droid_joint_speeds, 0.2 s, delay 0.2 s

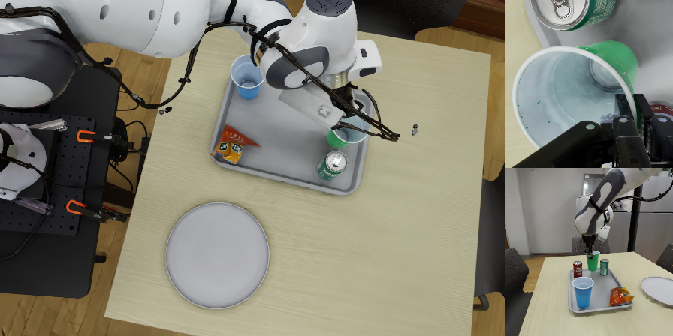R joints 20 49 -8 -82 -15 141 -30, 758 156 153, 25 -19 -95, -78 53 -31, 8. Camera 575 -156 985, -1 20 -98, 100 7 1

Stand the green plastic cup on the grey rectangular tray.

[0.00, 0.04, 0.00, 0.00, 0.00, 0.04, 0.02, 0.91]
